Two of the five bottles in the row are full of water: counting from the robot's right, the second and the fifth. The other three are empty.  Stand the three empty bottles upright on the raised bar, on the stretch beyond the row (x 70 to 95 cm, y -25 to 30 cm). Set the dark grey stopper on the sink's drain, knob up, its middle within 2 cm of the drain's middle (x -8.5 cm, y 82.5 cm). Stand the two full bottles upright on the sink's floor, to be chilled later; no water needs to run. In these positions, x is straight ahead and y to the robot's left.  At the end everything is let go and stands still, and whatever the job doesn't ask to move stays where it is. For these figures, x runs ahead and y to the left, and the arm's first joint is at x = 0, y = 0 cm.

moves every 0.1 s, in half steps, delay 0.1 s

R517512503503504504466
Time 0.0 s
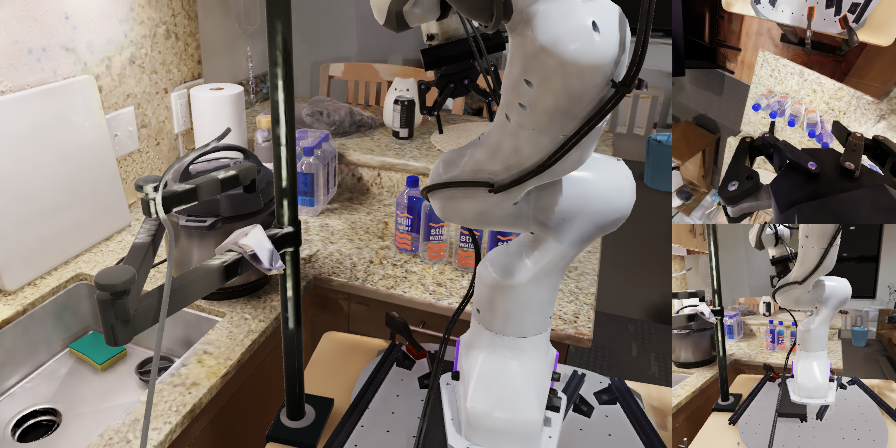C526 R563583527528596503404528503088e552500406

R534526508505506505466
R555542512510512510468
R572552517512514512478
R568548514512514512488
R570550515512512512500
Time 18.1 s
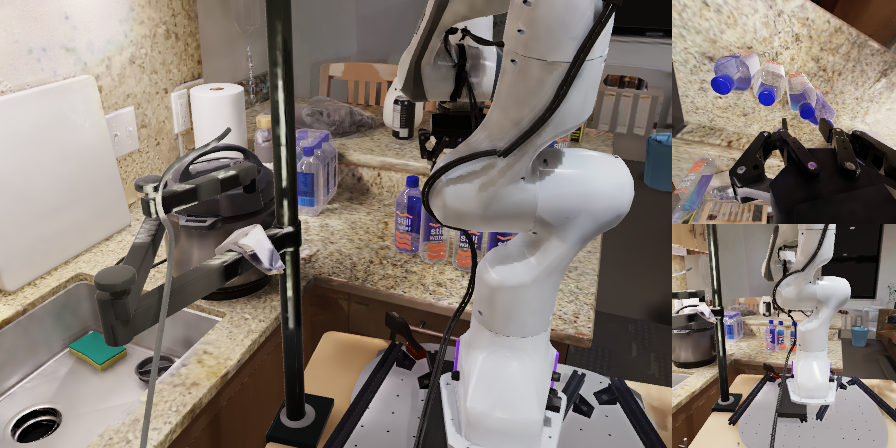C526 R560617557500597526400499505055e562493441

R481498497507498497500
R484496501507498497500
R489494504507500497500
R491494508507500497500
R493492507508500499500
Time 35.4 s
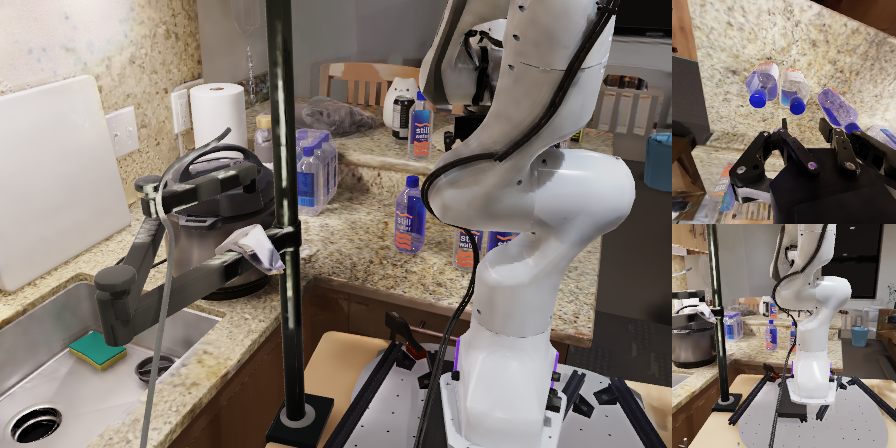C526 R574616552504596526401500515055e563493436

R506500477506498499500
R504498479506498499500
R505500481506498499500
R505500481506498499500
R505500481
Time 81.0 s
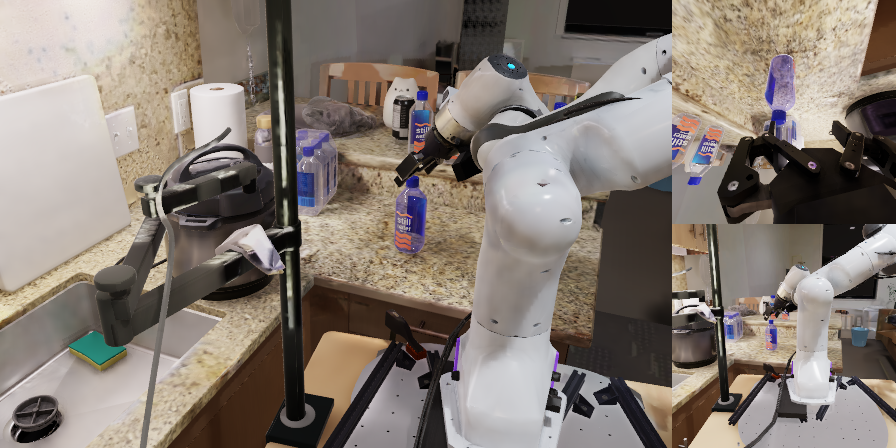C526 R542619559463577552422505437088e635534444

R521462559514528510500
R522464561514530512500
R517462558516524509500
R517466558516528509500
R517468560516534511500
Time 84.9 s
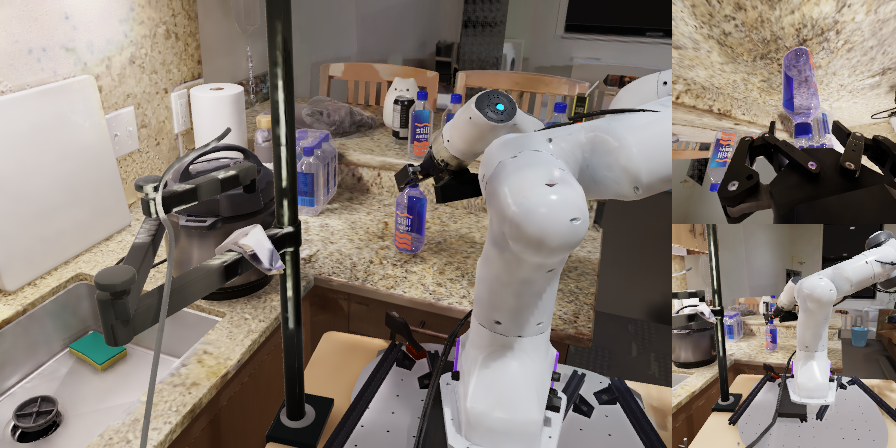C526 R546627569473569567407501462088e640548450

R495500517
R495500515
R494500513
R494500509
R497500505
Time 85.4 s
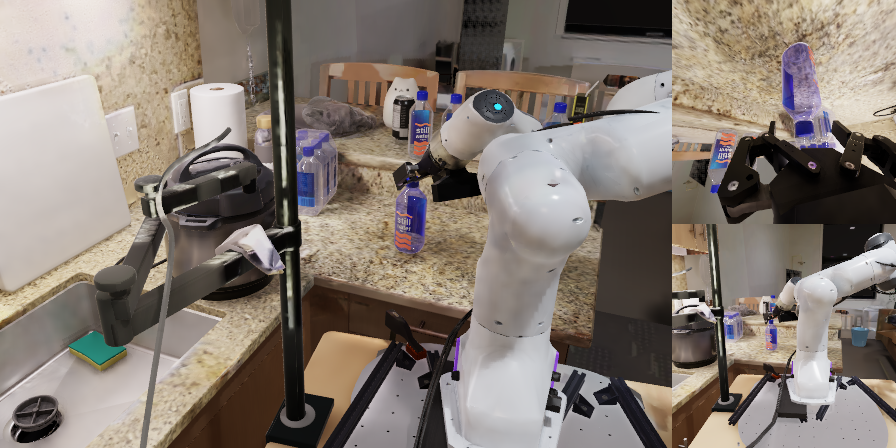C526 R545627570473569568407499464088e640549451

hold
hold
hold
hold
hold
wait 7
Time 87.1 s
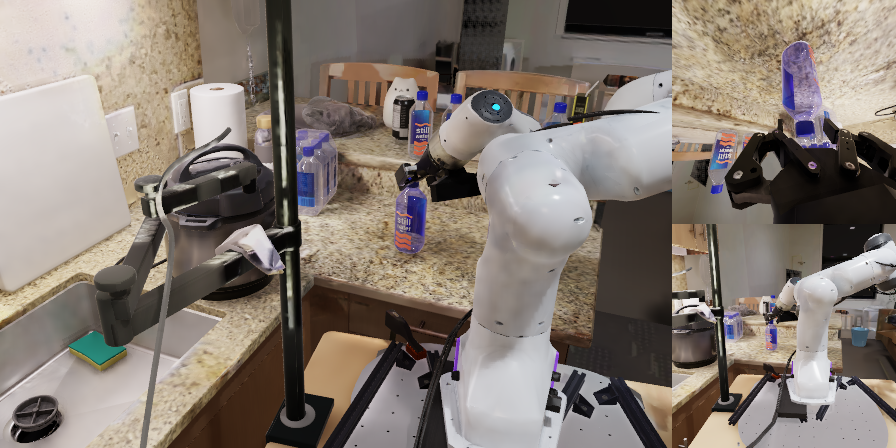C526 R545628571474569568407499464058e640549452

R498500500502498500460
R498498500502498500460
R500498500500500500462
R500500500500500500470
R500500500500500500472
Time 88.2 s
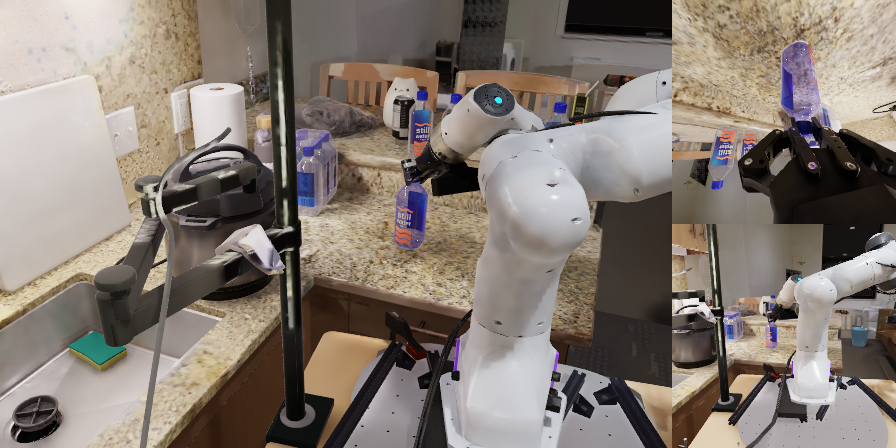C526 R545622571473568568407498464028e640548450

R498466498
R496476499
R494476501
R494474503
R496476503
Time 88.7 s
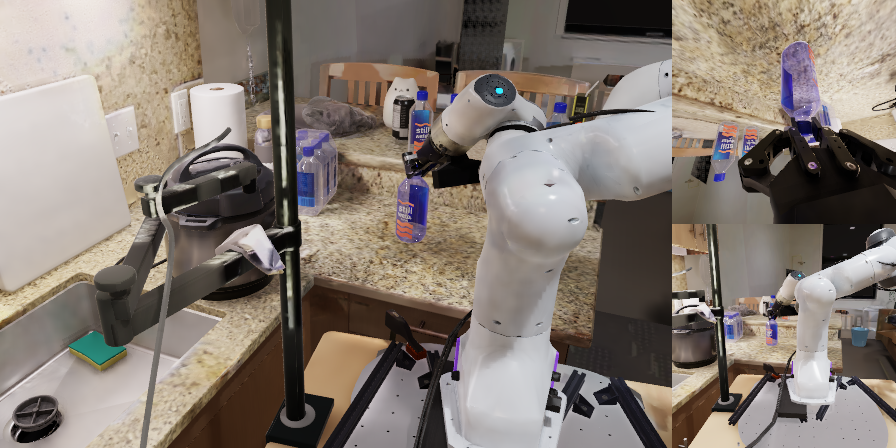C526 R545619570473569568407499464028e639545449

R498484502
R502492502
hold
hold
hold
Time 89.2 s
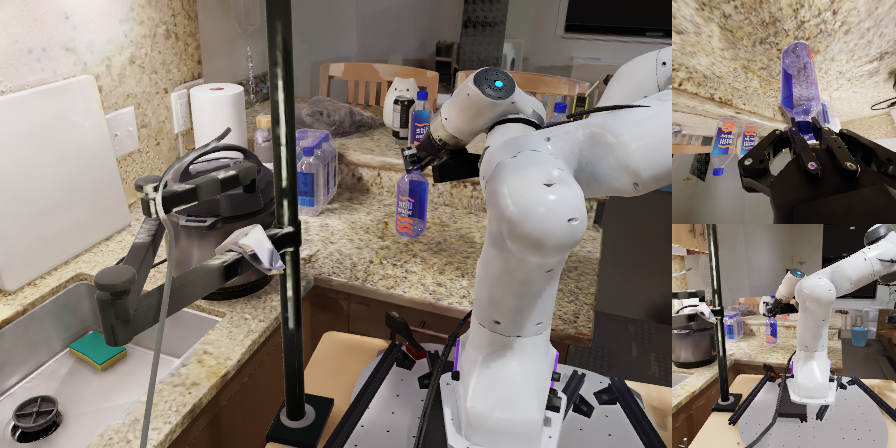C526 R545617570474569568407501463028e638541448

hold
hold
hold
hold
hold
hold
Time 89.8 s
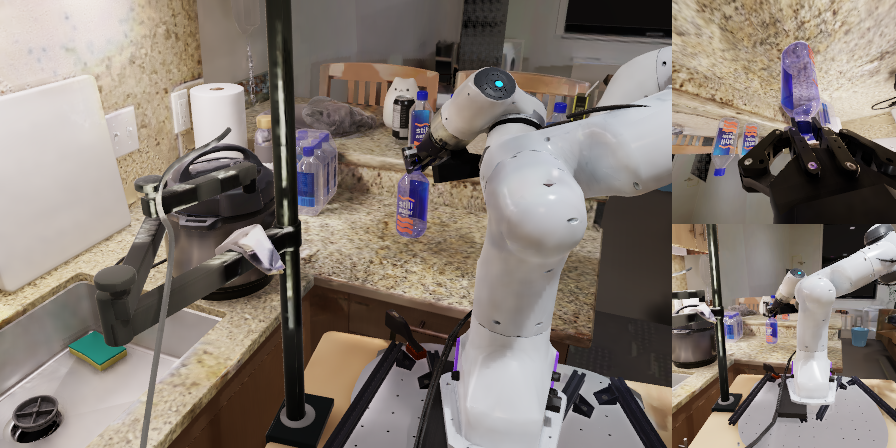C526 R545617570474569568407500464028e638541448

hold
R479500486500492500490
R460500469500484500490
R441502448500474500490
R429504434500470498490
R430506428499468496490
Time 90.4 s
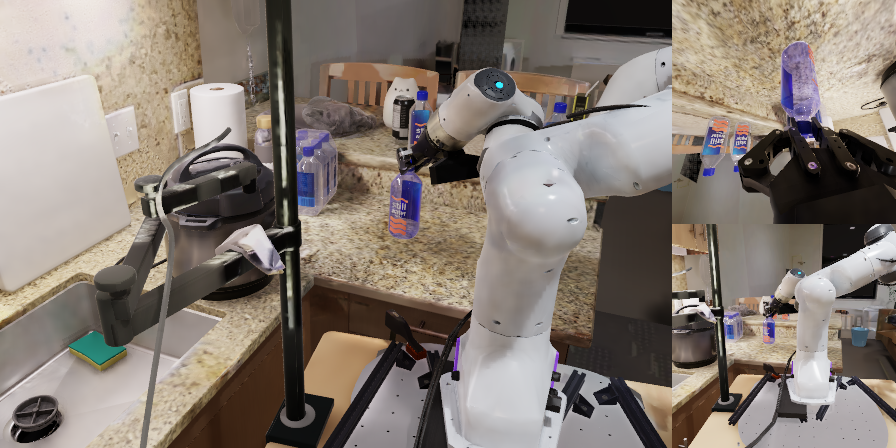C526 R538617565467568566410499456028e638541448

R429508426499468496490
R431508425499468496490
R431508425499468494490
R449508442499474494490
R446508441499474494490
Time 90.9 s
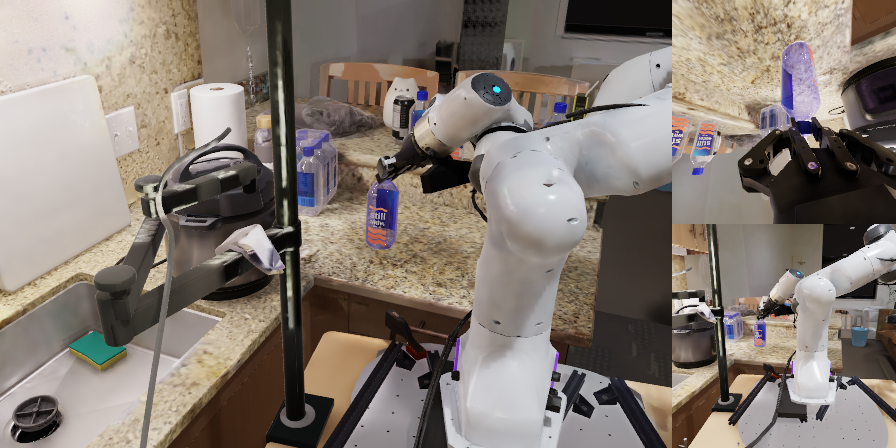C526 R525617552455567558420498440028e637540449

R442506440501472494490
R432504431501470496490
R443504444499474496490
R442504442499474496490e478468524
R440504440501474496490
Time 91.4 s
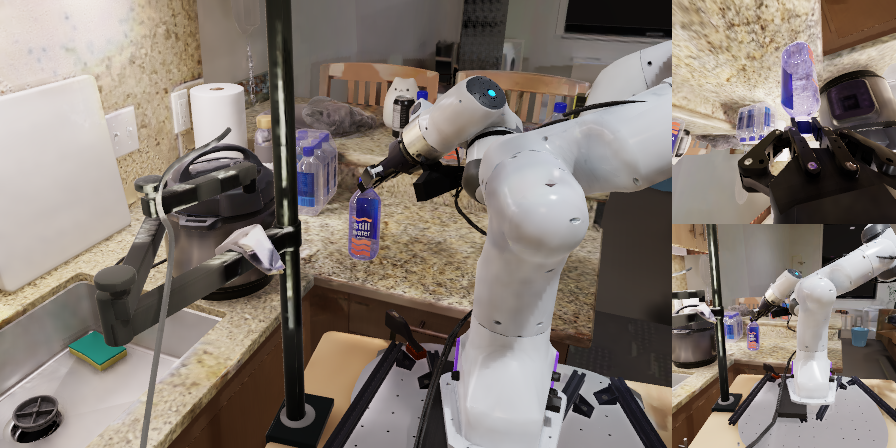C526 R515617542447568551429498430028e636538451

R433504433501470496490
R443504444501476496490e475468529
R440502442501476496490
R440502438501474496490
R432502431501472496490
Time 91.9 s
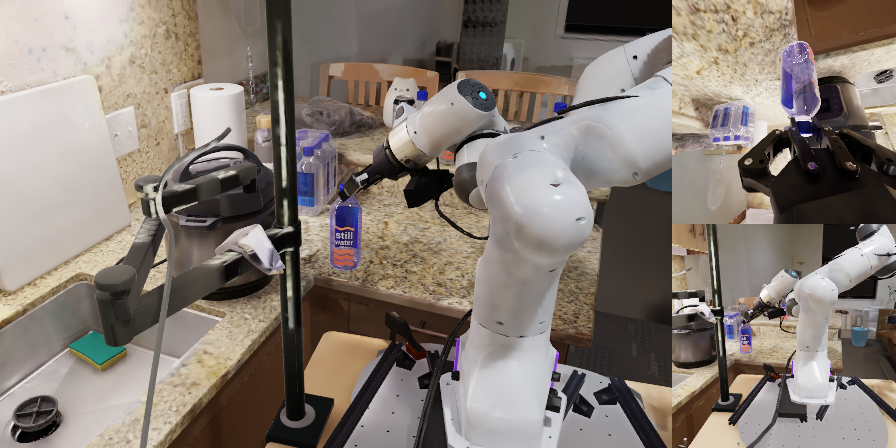C526 R506617533441568544439498421028e633535455

R445502443501476496490
R442502442501476496490
R440502438501476496490
R432500431502474498490
R445500443502478498490e470480538
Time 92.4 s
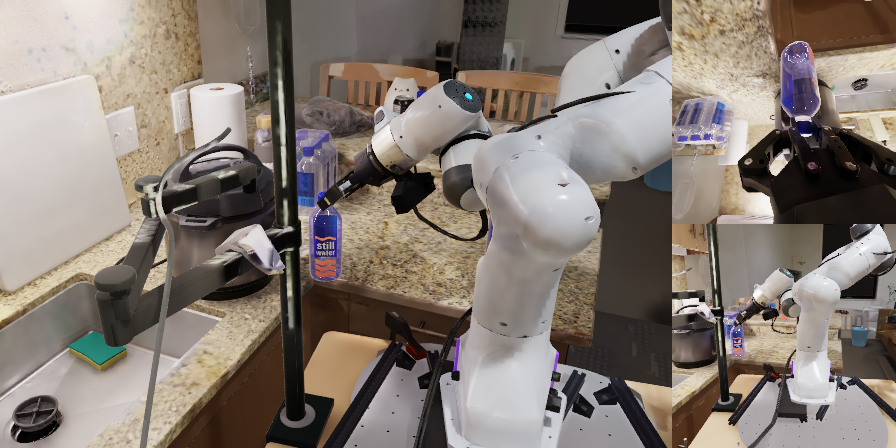C526 R494617520436568535451499413028e630533461

R442500442502478498490e467480543
R440500440504478497490
R433500433502476498490
R445500445502480498490
R441502444502480500490
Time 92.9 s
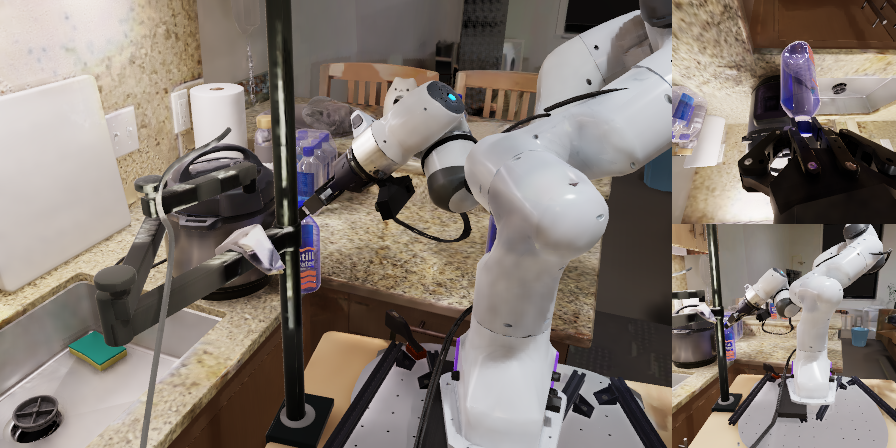C526 R483617509432568526463499407028e625532469

R439502444502480500490
R430500440504480499490e449492564
R441502454504484499490e453490555
R435502459506484499490
R432502462506484497490
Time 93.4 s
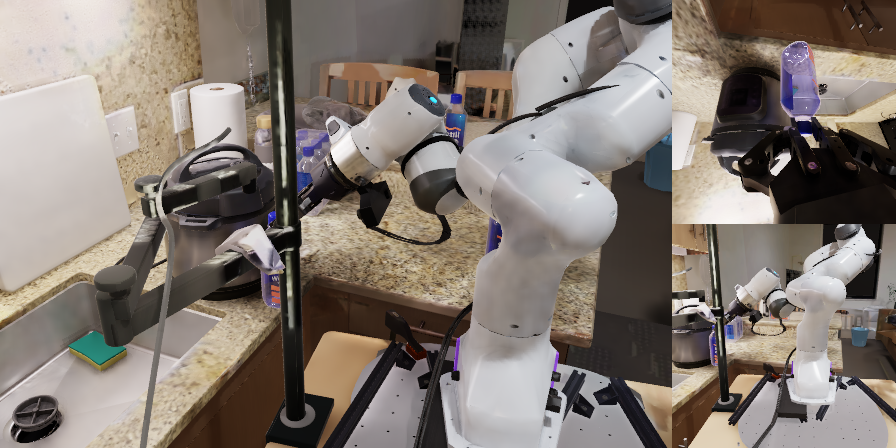C526 R473617497429568517475497403028e619532479

R423502457506482497490
R435502467506486497490
R431502468506486499490
R425502469506486499490
R418502464506484499490
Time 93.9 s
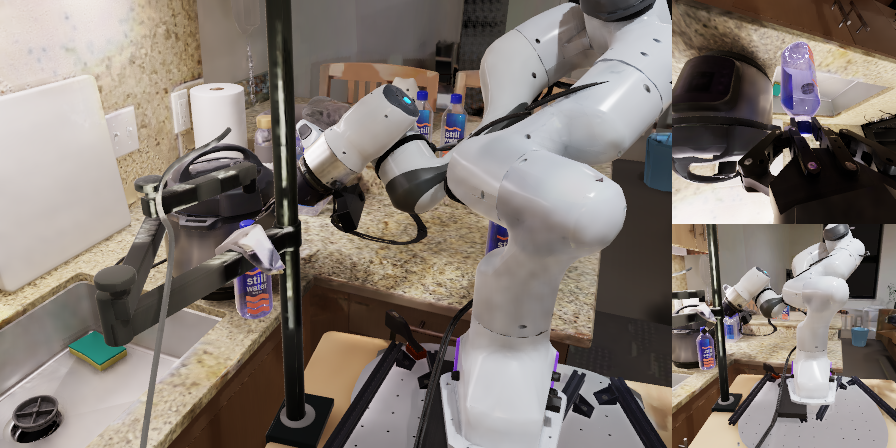C526 R462617489428568510484498401028e610532488

R430502474504488499490
R424504475502488500490
R419506479502490500490
R408506478502490500490
R421506482502492500490
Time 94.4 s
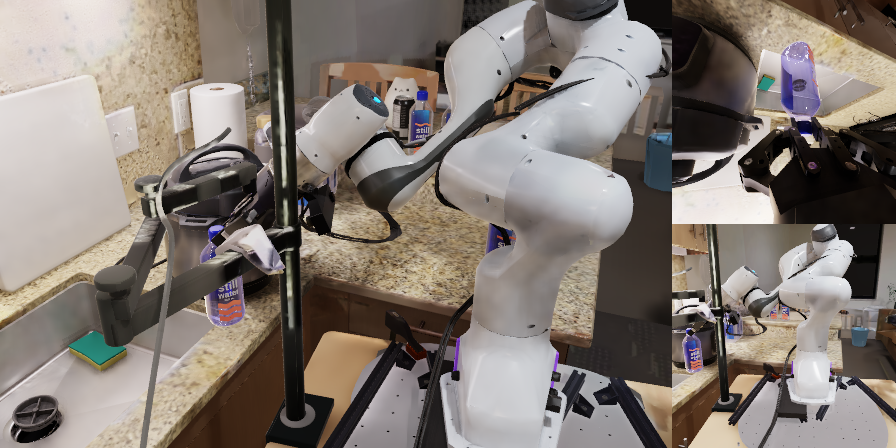C526 R450616482427568505493500400028e598533497

R416510485500494500490
R410514488500494498490
R402518490
R419518493500496498490
R420530495
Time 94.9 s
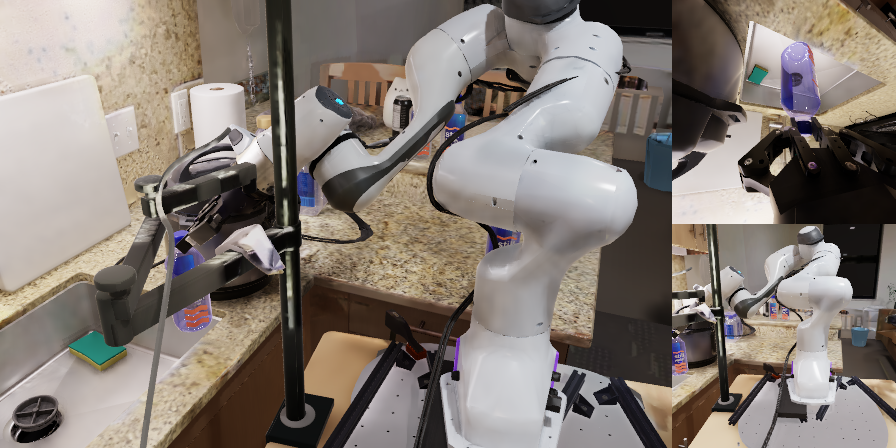C526 R434617477427568501499500400028e582536505

R420544499
R425550502
R427568503500504500490
R434582506500508502490
R443586509500508502490
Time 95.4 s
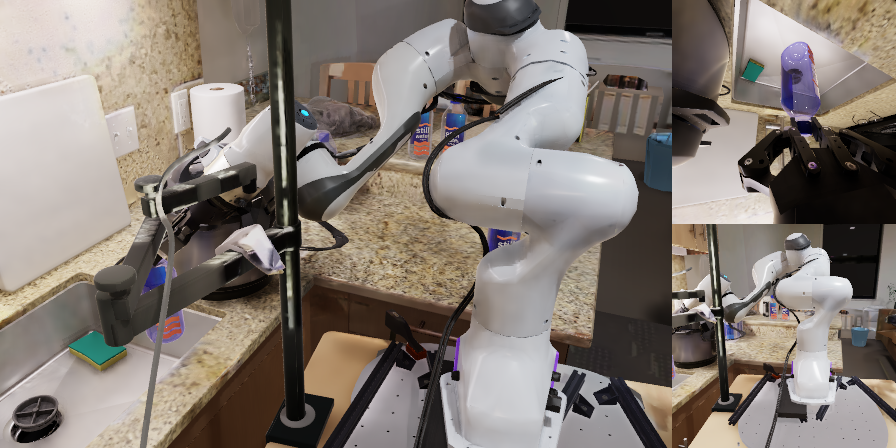C526 R422624477427569501499500400028e570544511

R447594512500512500490
R452598517500516500490
R453604519502520500490
R462582513502516502490
R457578518502526502490
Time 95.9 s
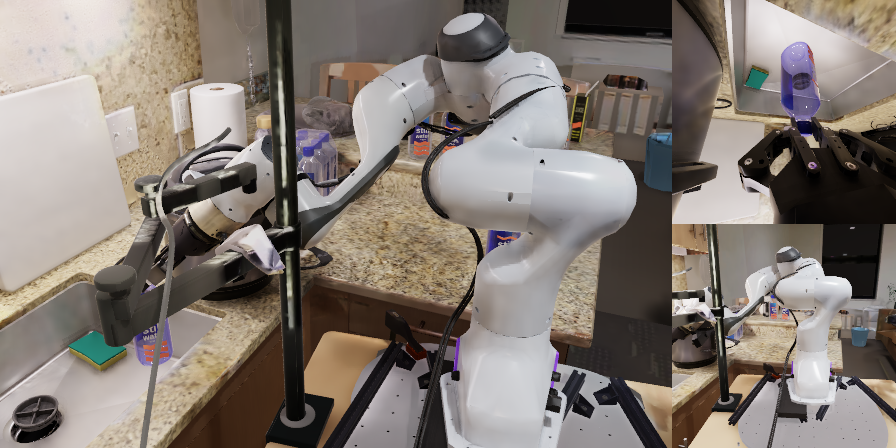C526 R416638480428569506490499400028e563556515

R448574526502538502490
R455558521502532500490
R451546519502536500490
R449536524502542500490
R447528534504550501490e422516488
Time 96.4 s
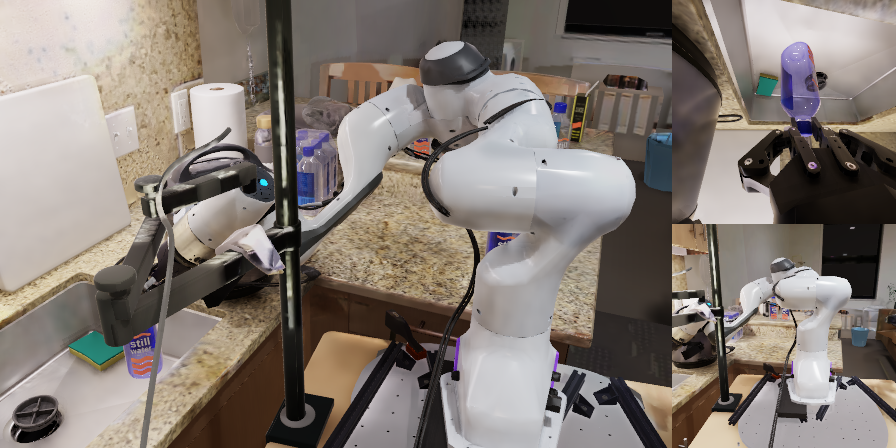C526 R409648485431570520470498405028e555567516

R443520535506552501490e412506484
R443526535508552501490
R447534534508550501490
R462532523508536501490
R475544517506524501490e437506479
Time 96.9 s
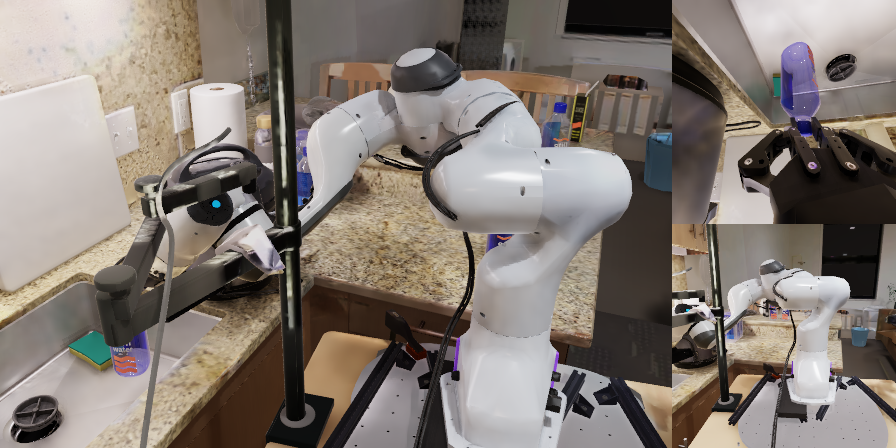C526 R400652492442570541440497420028e542570514

R486550513506516499490e450502483
R496554513508512499490
R498550513510510498490
R498540509512506498490
R497536507512506498490e465490484
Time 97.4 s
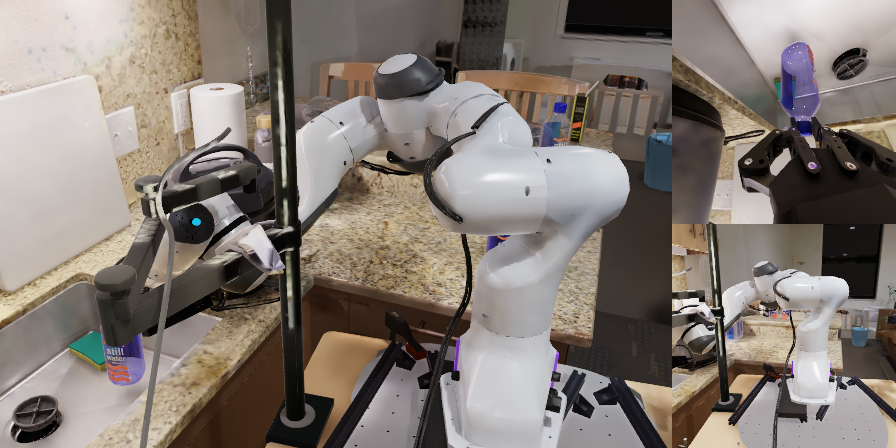C526 R398659494444571544435496424028e536571512

R497532505512504498490e465488484
R496532503512504498490
R497528505512504498490
R499524504512502500490
R501518506512502500490
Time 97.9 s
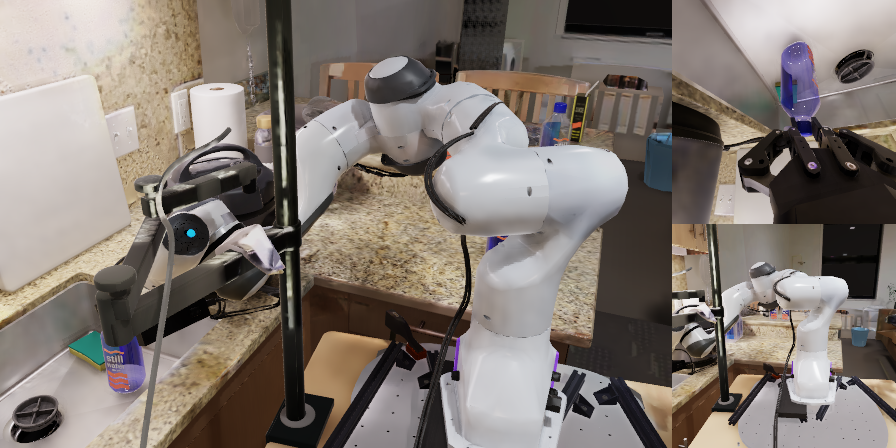C526 R397663494446571545432496426028e533572511

R501514504512500500490e477482488
R503512504512500498490e478482490
R502510502512498498490
R502508502512498498490
R502508502512498498490
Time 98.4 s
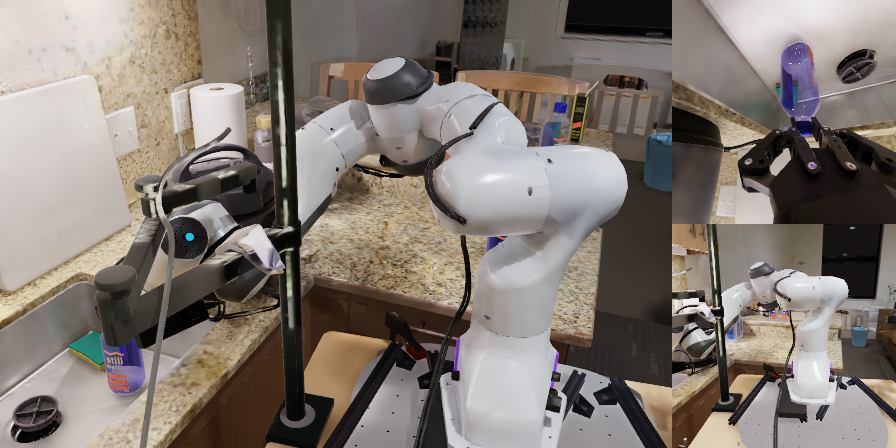C526 R397665494447571546432496427028e532572510

R502504502512498500490
R503504504510500498490
R505504505506502499490
R505504507
R505504507
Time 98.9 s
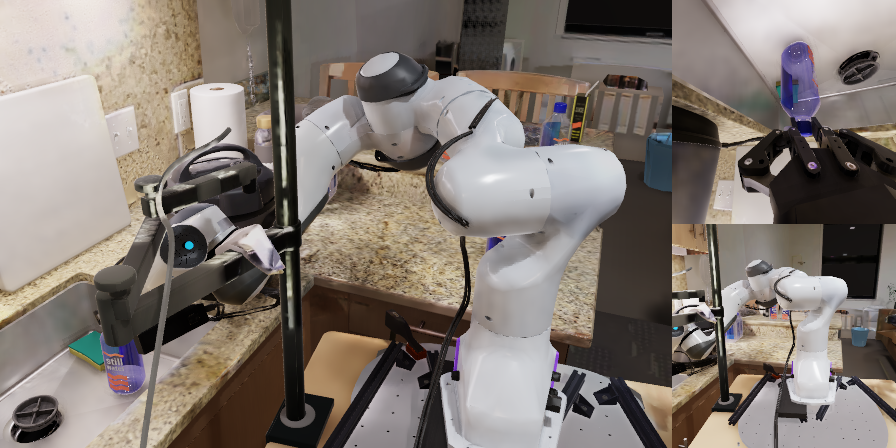C526 R397665494446569549433499426028e530569509

R505504503
R504504499
R504504499
R504504497
R504504497
R504504499500500498527
R502504500500500498527
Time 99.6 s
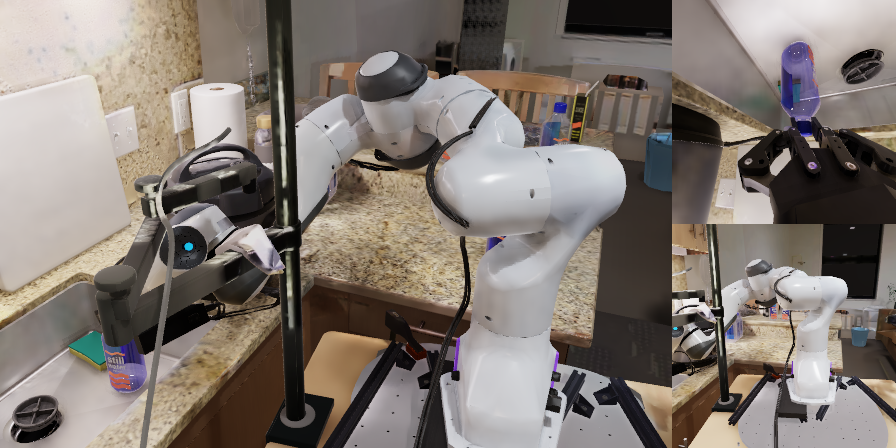C526 R397665495446568550432500427028e529569509

R504504497500500498527
R503504495498500500520
R512482486498498500511
R520462476498496500500e521468506
R538450462496488499500
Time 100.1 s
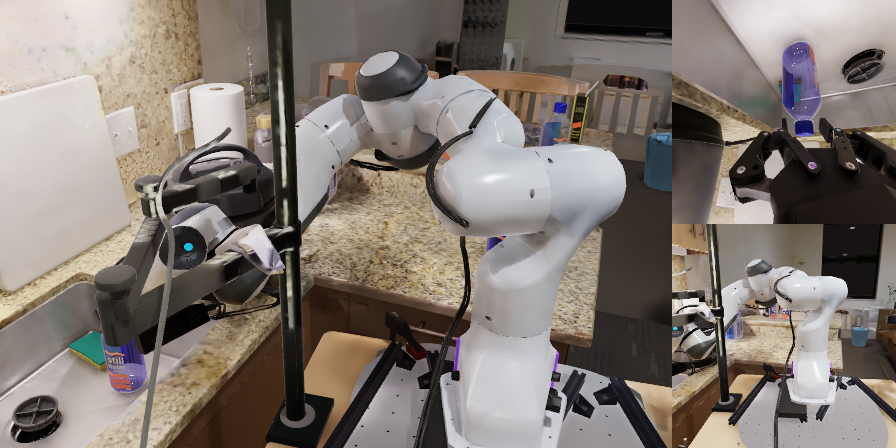C526 R397663494446568550432500427055e531568509

R553444458494480499500
R572466448489470496500
R583490442485460495500
R589508445484458493500
R593518452485458495500
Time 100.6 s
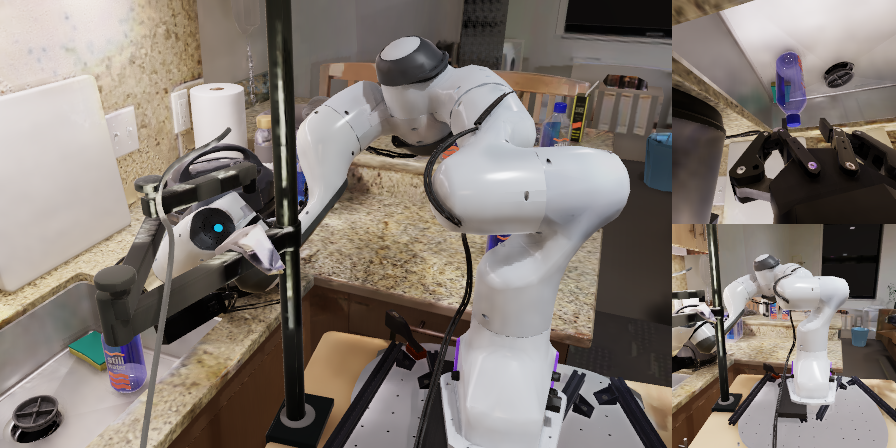C526 R407658485439571536445495417055e541563512

R598512470487468494500
R601502483489478496500
R596490492491484498500
R596478502493490497500
R596472511495496497500
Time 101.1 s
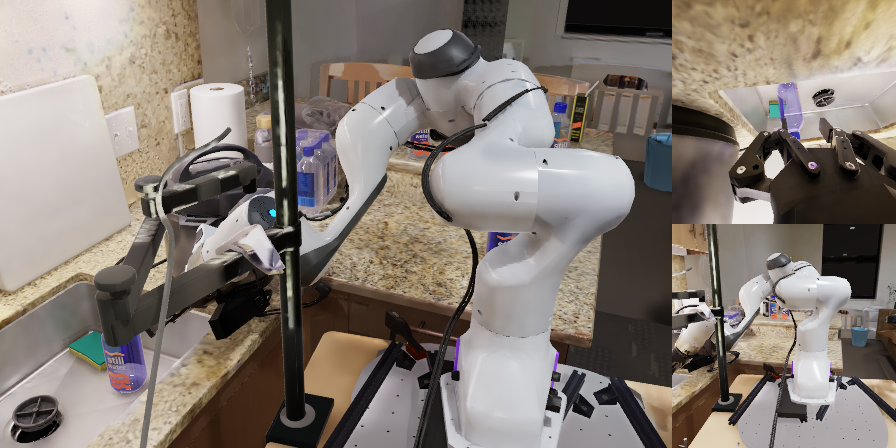C526 R424660482438575524455490411055e556560515

R599468516495500497500
R575470510e571452489
R574464513496504499500e572450484
R574460515495508497500
R581454520495510497500
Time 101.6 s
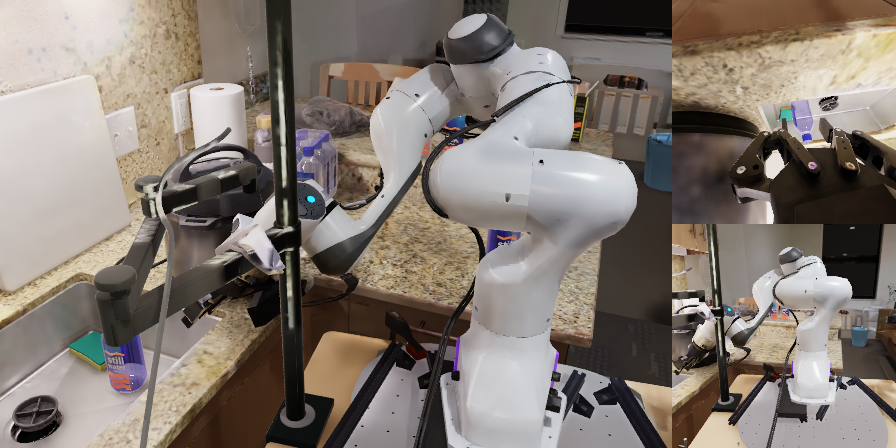C526 R438658486440576524452490413055e569554514

R566460516495510497500
R571460519495512497500
R575460521495514497500
R582456525493514497500
R567460520495512497500
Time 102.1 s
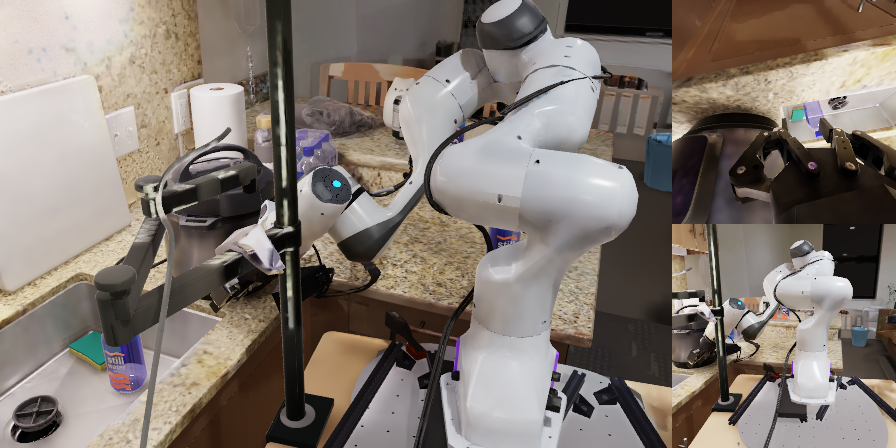C526 R452653492444578529444491418055e583546509

R571460521495512497500
R573460523495512497500e567438445
R580456526493514497500e573434435
R565462520494510499500
R569462522496510499500
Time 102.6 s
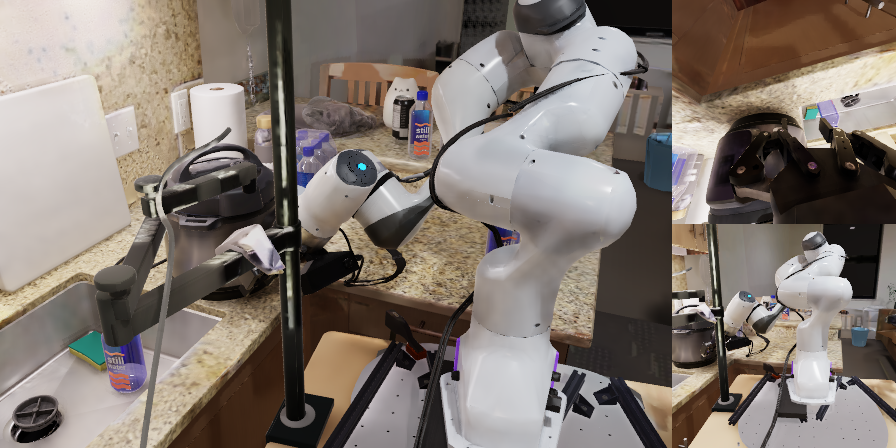C526 R464648497448579533437491423055e594539502

R571464523495508497500
R578460528495510497500
R563464523497506496500
R568464524497506496500
R570464524497506496500
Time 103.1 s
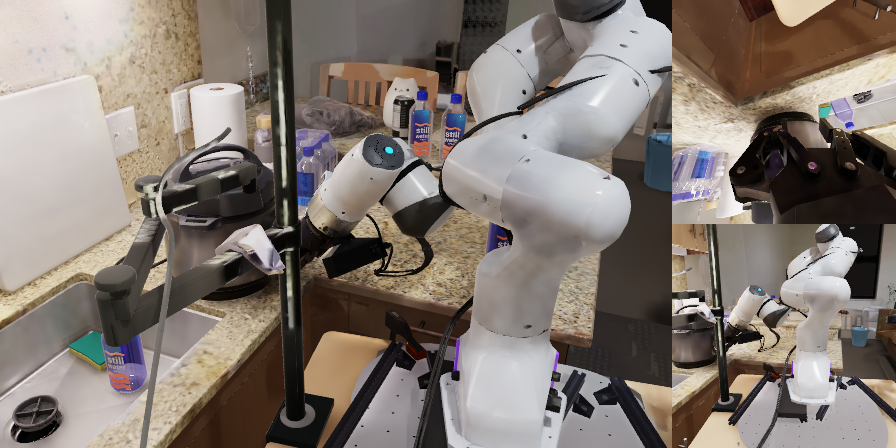C526 R479644503452580536430491429055e606531490

R577462530497506496500
R562466525e517436415
R566468526500504498500e512434410
R570468528499504496500
R577466532499504496500
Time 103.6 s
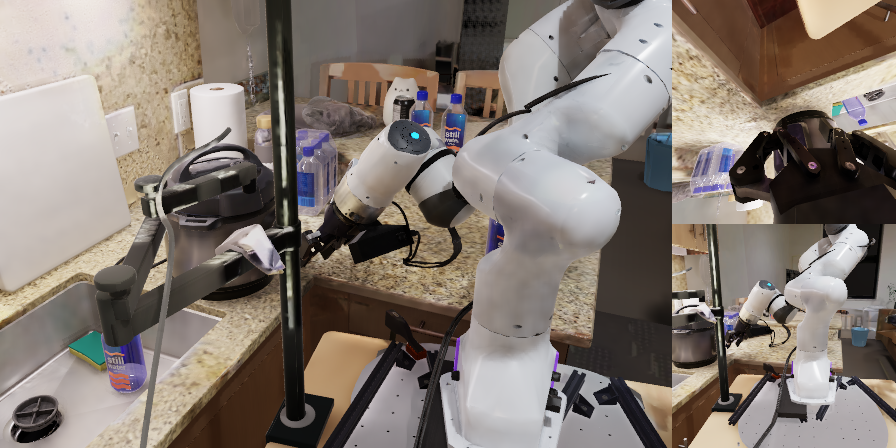C526 R491640508456581538427491433055e612524477

R562470525
R564470527500502498500
R567468530500502498500
R574464535502502498500e475442409
R558468530e468446427
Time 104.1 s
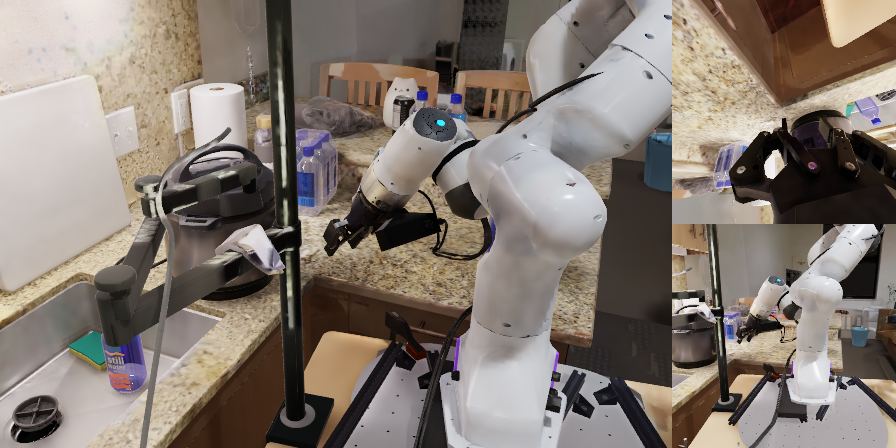C526 R504637513459582540423494436055e614516463

R563470531502500498500
R565470531502500498500
R574466537502500498500
R559468534
R562464537504502501500
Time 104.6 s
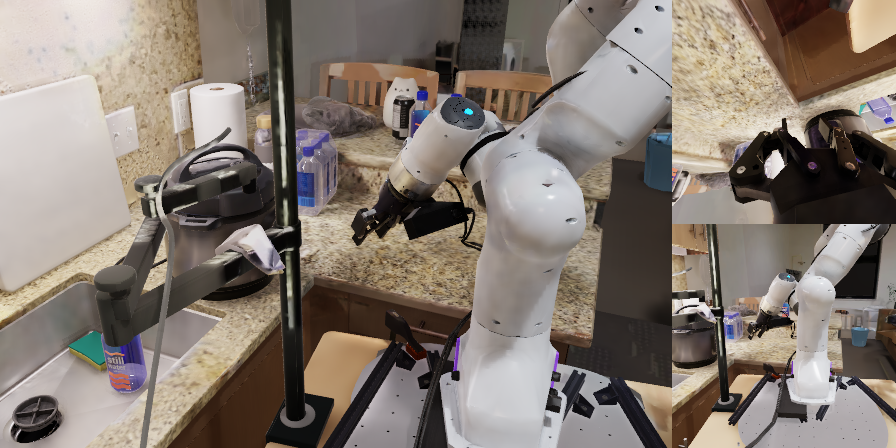C526 R518634518463582542421496438055e610509450

R565460543506502501500
R574454547507504503500e464472450
R559458542507502503500
R563458541509502502500
R565456543511502504500
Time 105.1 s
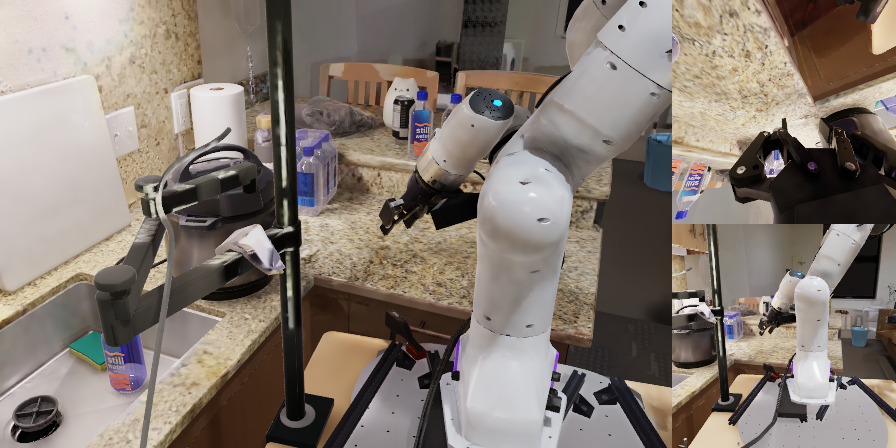C526 R533631523466582546418497443055e607505440

R575450545511502504500
R560452540511500504500e484490470
R566450539513500506500
R570450540515502505500
R579446542515504505500
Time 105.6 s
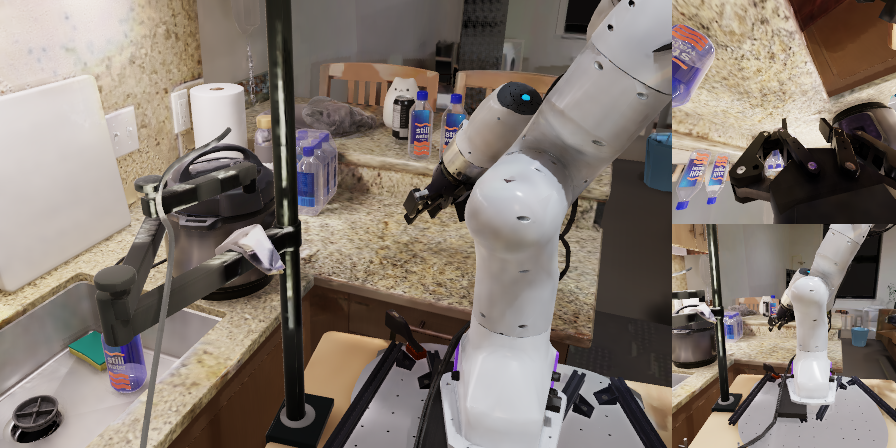C526 R544627527467580550415498447055e605504435

R566450537515502505500
R568446536516502507500
R574442535518504509500
R583436540522506510500
R567440534520504509500
